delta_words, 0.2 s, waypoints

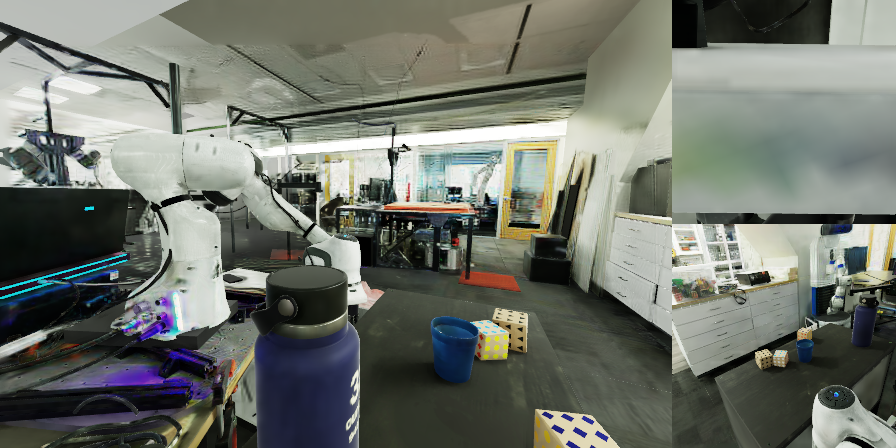R 32 469 767, 0 100 0, 46 0 89, 36. Camera 669, 0 11 99, 100 0 0

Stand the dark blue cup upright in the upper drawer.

R left 1 up 2 tipleft 1 open 3
